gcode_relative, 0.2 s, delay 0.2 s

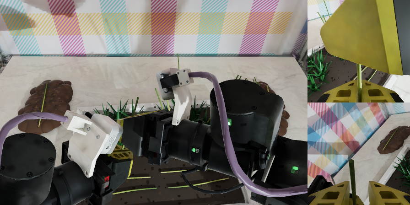R 214 40 272, 45 87 -20, 66 -48 -58, 18. L 187 44 221, 64 -66 -38, -69 -72 9, 3. Camera -30 -1 585, 68 -1 -73, -1 -100 0

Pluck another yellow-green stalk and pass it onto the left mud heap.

T1 G91 G1 X4.6 Y-23.8 Z-10.8 A-3.2 B-4.1 C-1.0 S35.6
T2 G91 G1 X35.0 Y38.1 Z-12.4 A3.1 B5.1 C4.8 S0.3
